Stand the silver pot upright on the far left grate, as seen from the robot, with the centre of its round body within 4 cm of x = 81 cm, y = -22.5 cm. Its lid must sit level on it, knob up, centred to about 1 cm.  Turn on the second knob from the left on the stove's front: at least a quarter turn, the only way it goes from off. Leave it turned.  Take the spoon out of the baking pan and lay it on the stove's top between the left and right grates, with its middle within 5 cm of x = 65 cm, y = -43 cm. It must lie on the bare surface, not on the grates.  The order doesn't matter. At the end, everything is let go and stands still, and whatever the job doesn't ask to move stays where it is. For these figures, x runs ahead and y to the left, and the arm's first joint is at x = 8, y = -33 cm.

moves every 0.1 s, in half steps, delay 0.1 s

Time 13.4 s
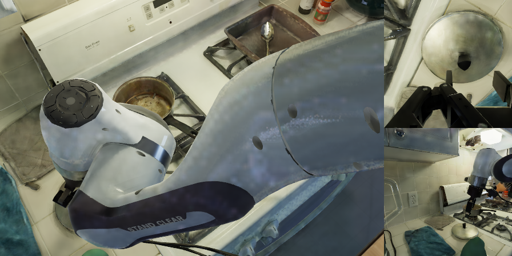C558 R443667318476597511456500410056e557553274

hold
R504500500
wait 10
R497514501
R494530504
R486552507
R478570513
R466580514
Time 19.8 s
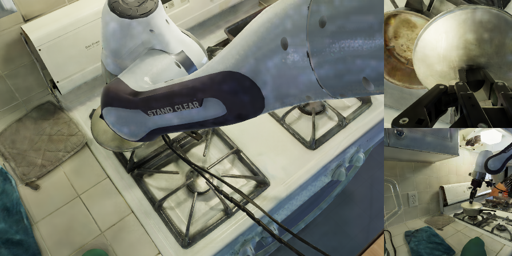C558 R462660363478596514453502412026e563554286

R534512624493494501490
R518512594495494502490
R504510571495494502490
R491508539495494502490
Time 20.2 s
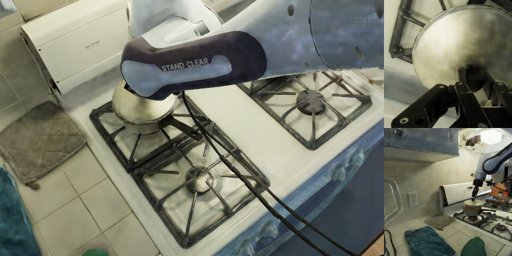C558 R470661379478597514453503412026e564557292

R484506519493494501490
R481504510493494501490
R482504508492494503490
R483504506494494504490
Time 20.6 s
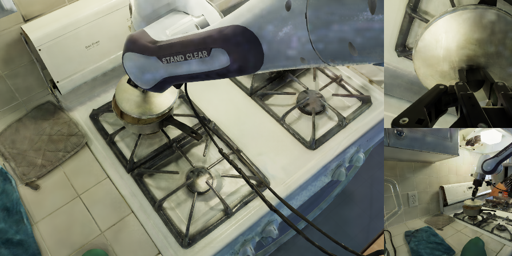C558 R470661381478597514454502411026e563559294

R484504507495494502490
R486504507495496502490
R489504506
R494502504
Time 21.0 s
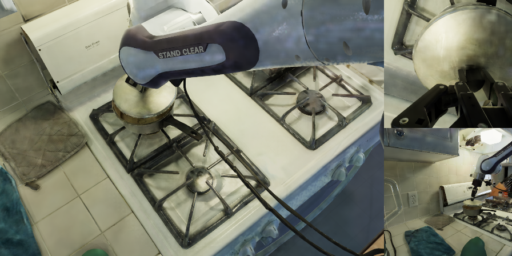C558 R468662382477597511456500410026e563560295

hold
hold
R501498496
R501498496
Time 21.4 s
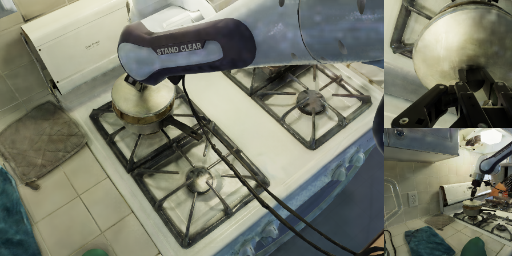C558 R468662382477597511456499410026e562561296

R501498496
R503498497
R503498497
R503498497
R503498497
R503498497
R503498497
R503498497
R503498497
R503498497
R503498497
R503498497
R503500497
R503500497
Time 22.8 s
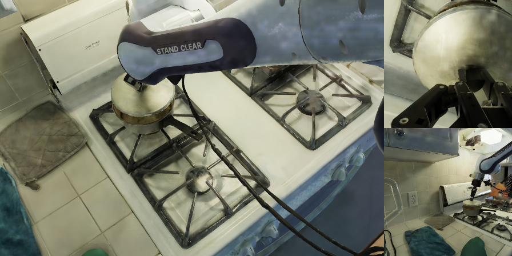C558 R468662382476597511456499410026e562561296

hold
hold
hold
hold
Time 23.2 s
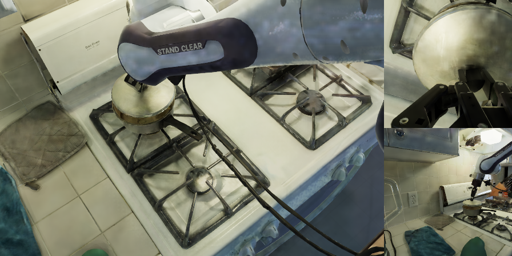C558 R468662382477597510456499410026e563560295

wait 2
R499512502
R499522502
R499532502
R499540504
R494542509
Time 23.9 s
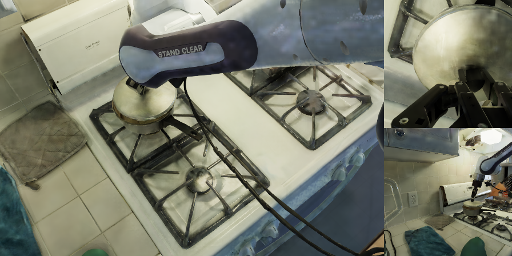C558 R469664380478597509456498410026e563560296

R491542511
R490534513
R490524515
R490518513
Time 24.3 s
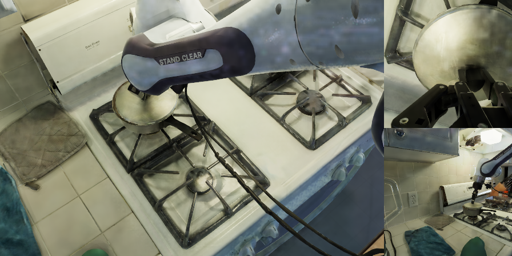C558 R469667380478597509456498410026e562561296

R490518513
R490518513
R490518513
R491518511
R494516510
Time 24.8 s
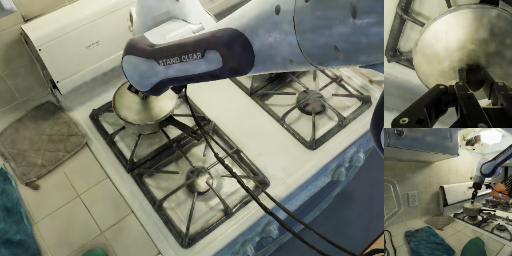C558 R469669381477597510456499410026e562561296

R495510507
R499504504
R499504504
R499504504501500498525
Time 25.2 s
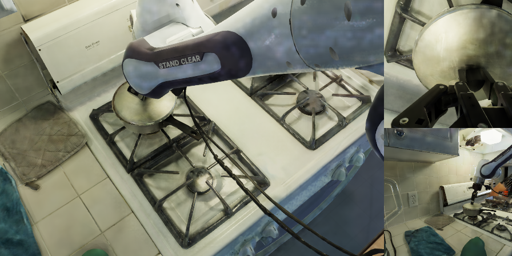C558 R468669381476597511456499410026e562562297

R499504504501500498525
R499504504501500498525
R497500503501500498517
R497496501500500500508
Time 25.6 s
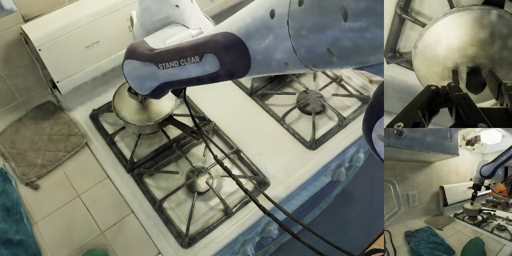C558 R468671382477597510455499411050e561563297

R498492499
R498492499
R501492498
R501494498
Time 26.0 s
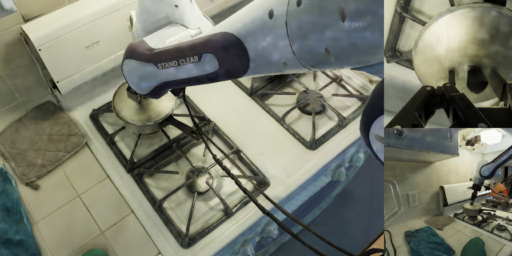C558 R468670382476597511455499410050e561563298

R503496497
R503496497
R503496497
R508474497
R510452496
R526430504499504497500
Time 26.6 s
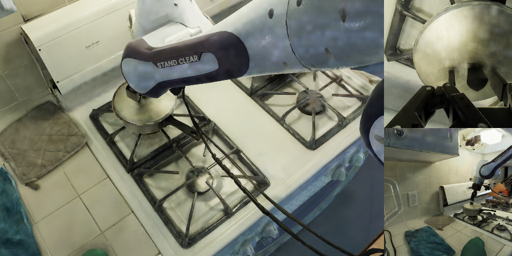C558 R468668382476597511455499410050e562562297

R543416511499508497500
R573436532495522496500
R595464549493532497500
R619492568489542496500
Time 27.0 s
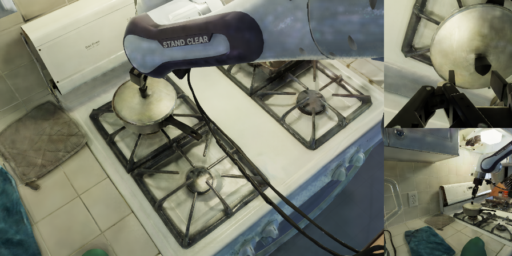C558 R476658387479597512448500414050e565559295

R634510580486550497500
R640516587486554497500
R636514589486556498500
R631516592486556498500
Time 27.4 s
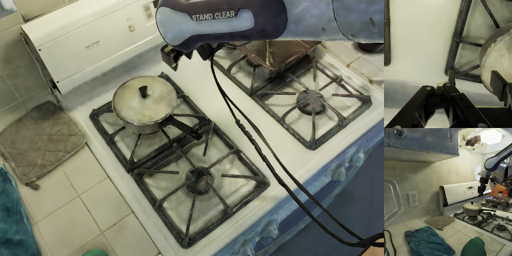C558 R498659401487598512428499431050e569559298

R626518594486556498500
R622522599486556498500
R621524601486558498500
R622524605486558498500
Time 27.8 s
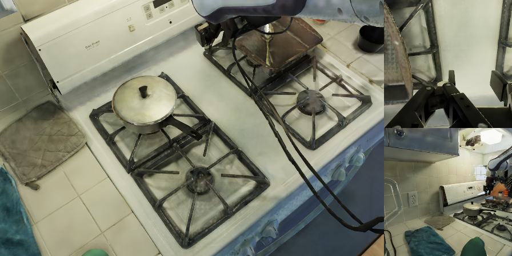C558 R520660415493599510411498455050e572562304

R621526607487558499500
R622526610487556499500
R621528611487556499500
R607526604489552500500
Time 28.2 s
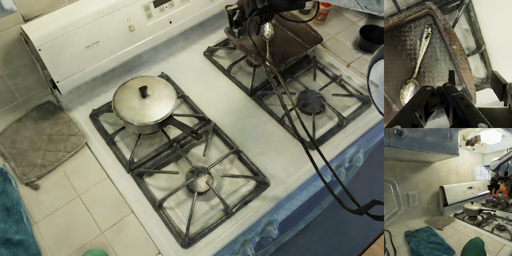C558 R542662429499600505402500483050e575571312

R595526596489546500500
R567526579493536501500
R546524564494528504500
R521520545496516505500
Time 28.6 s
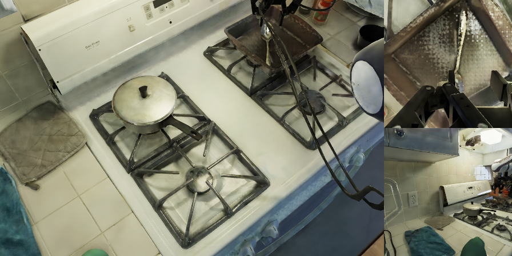C558 R556663440502600501400502503050e578582321

R505516530498510506500
R496512520500506504500
R497510514500504506500
R498510510500504506500
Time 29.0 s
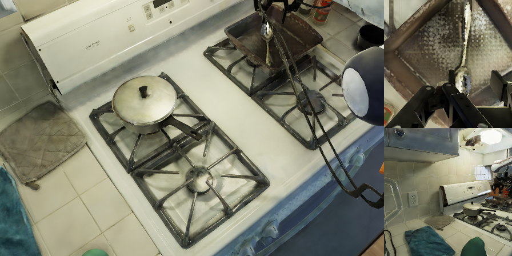C558 R557664443502600501400502506050e579588325

R500510506498504506500
R502510505
R504508506
R502504505
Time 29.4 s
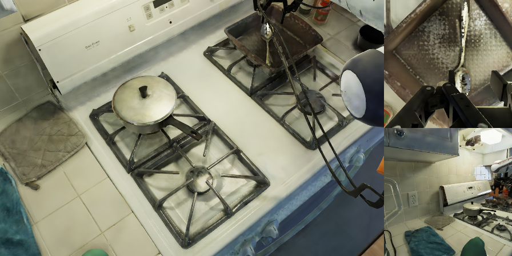C558 R557665443500600500400500507050e579590325

hold
R496498499
R494498498
R495498496
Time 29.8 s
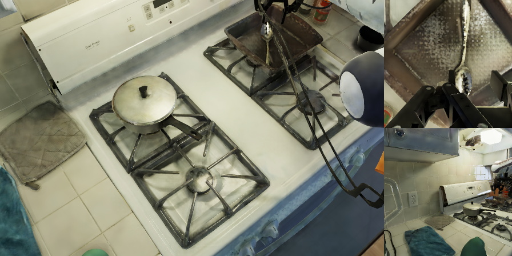C558 R557665444500600500400500508050e579592326

R497500497
hold
hold
hold
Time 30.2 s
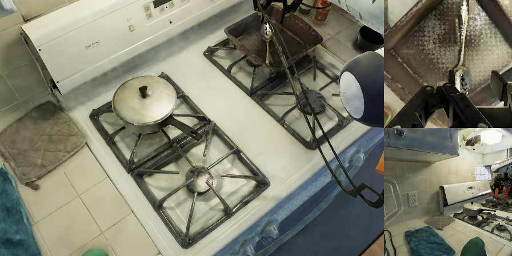C558 R556665444499600500400499507050e579591326

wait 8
R503518488500498500484
R503536477500496500484
R500562472502494501487
R500580468503492499500
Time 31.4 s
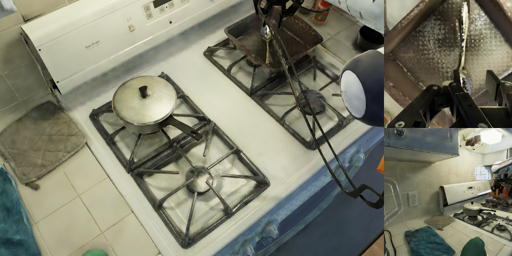C558 R557670442499600499400499508034e579590325

R500588472503492499500
R500588478501492498500
R503570488503494499500
R503554497503494499500
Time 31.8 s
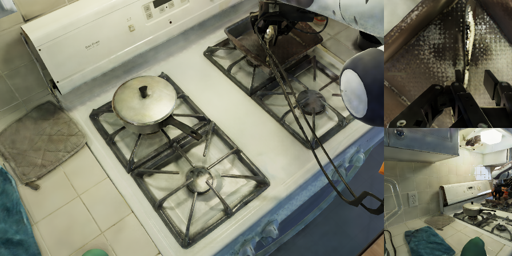C558 R556684438499600498400499507034e578589325

R502532505505494498500
R501518509505494498500
R500508511505494498500
R500504511505494498500
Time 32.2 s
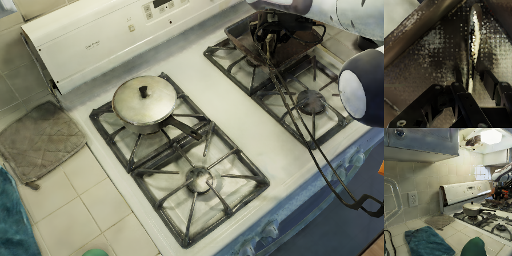C558 R556687437499600497400499507034e578589325

R502504512505494498500
R502504512505494498500
R503504510504496500500
R504504506
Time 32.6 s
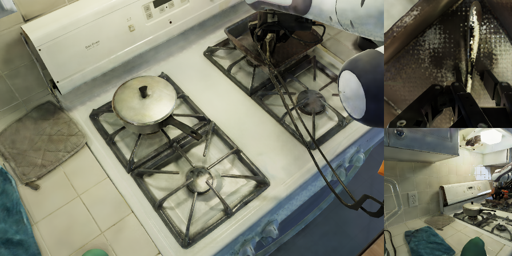C558 R556687438499600499400499505034e578589325

R505504504
R504502501
hold
hold
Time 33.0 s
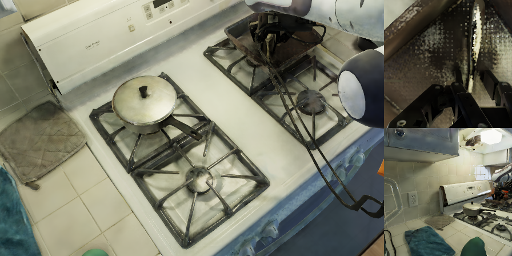C558 R557688439499600500400499504034e577589325

hold
hold
hold
R500500500500500500466
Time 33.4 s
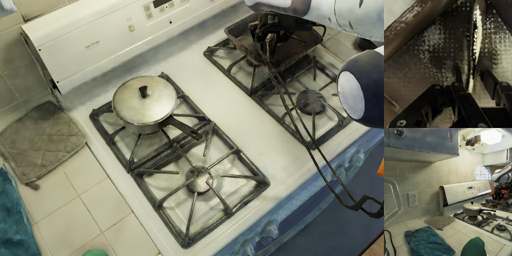C558 R557688439500600500400500504034e577589325

R500500500500500500466
R498500499500500500469
R498500499500500500478
R500500500500500500487
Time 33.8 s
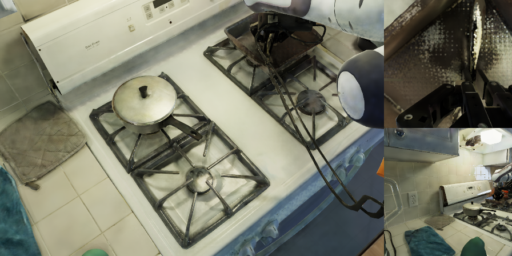C558 R557688439500600500400500504006e577589325

R500500500500502500495
R500500500500502500495
R500500500500502500495
hold
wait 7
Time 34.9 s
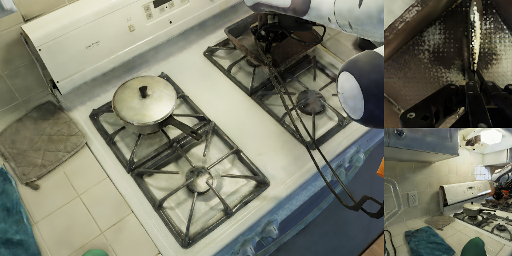C558 R557688439500600500400500505006e577589324

R500476500
R500452500
R498414499
R499380497
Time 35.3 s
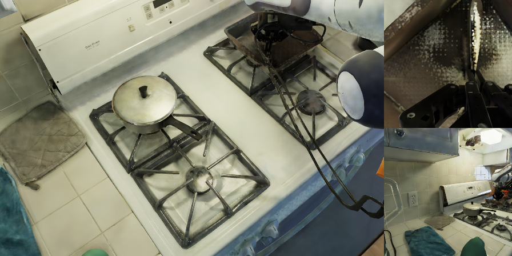C558 R557685439500600501400500505006e577587324

R492374477497494501495
R489382459496490500495
R476424421496480499495
R468462388494472498495
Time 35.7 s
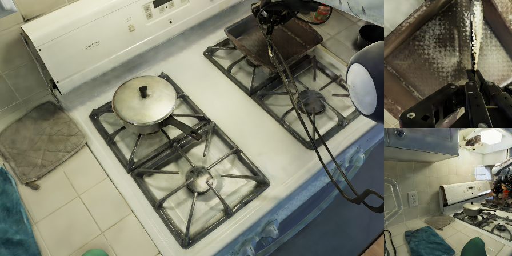C558 R554669438498600502400498503006e577580319

R459492350495462496495
R454504326497456497495
R448504309499452497495
R446500297498450499495
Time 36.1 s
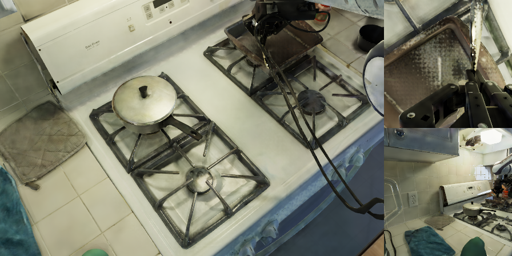C558 R545670420499600500401499486006e575567309

R448496298500448500495
R452494304500450500495
R461500325503452499495
R467506347503454499495
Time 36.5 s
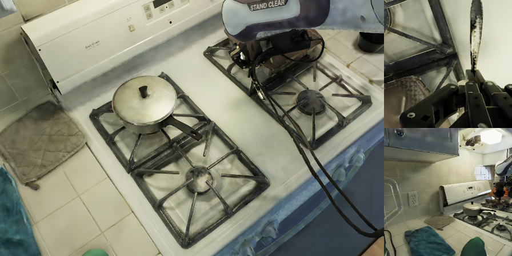C558 R535673394499600498406499466006e575555297

R480534389503466499495
R490560423503476499495
R501574460504484500495
R504576480503486499495
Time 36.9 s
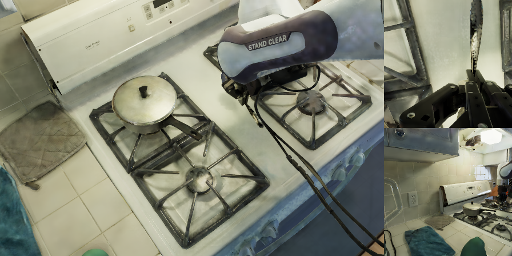C558 R532681379499600499410499456006e576551291

R500564494503488499495
R495552502502490501495
R491542505502490501495
R490536504502490501495
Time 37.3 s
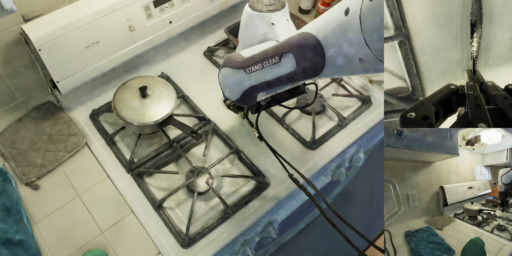C558 R534691378500600499411500455006e574554294

R488520504501492503495
R488508504501492503495
R488498504501492503495
R488494504501492503495
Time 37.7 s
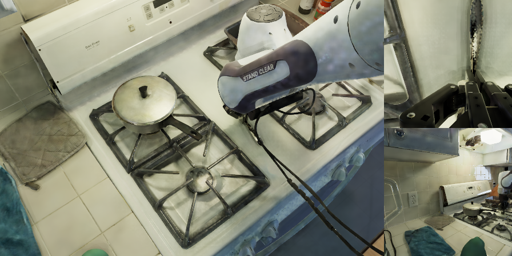C558 R534694378501600499411501455006e572555295

R488494504501492503495
R488494504501492503495
R490494503499494502495
R494494504
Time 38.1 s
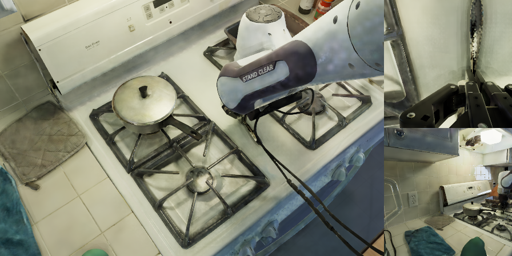C558 R533694378500600500412500453006e573555296

R498494506
R500496504
hold
hold
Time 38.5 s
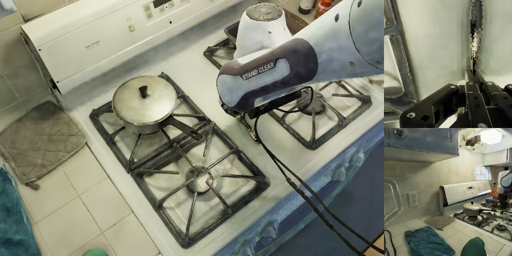C558 R532694379499600500412499452006e573555296

hold
R501500496
hold
hold
hold
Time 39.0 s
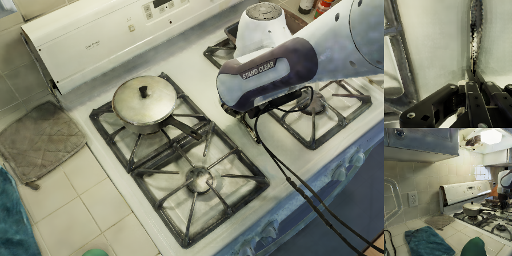C558 R532694379499600499412499452006e573555296

R500500500500500500525
R500500500500500500525
R500500500500500500524
R500500500500500500515
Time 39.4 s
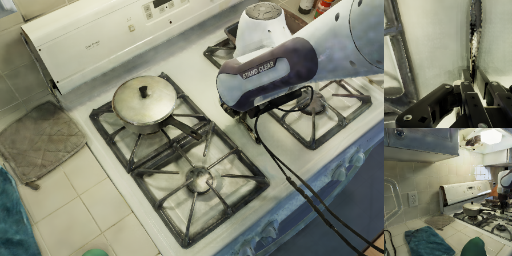C558 R532694379500600499412499452024e573555296

R501500498500500500506
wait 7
R503476497
R505452493
R510414480
